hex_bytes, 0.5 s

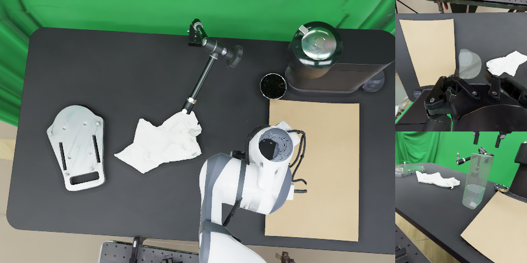R 147 1180 107, 1 100 -1, -100 1 9, 73. Camera 1426, -1 99 16, 100 1 0

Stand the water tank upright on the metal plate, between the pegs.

8047FD8BA80F8077F2000
